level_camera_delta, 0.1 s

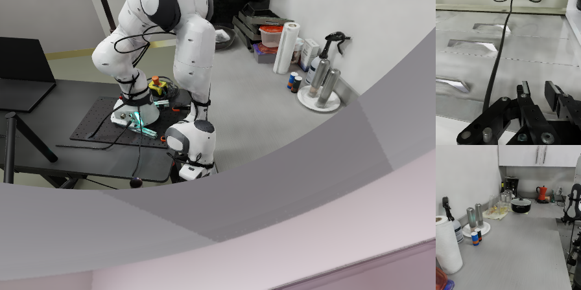R -85 824 391, -13 94 -32, 95 21 24, 27. Camera 795, 0 77 64, 100 0 0

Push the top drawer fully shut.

R494421534517495496541
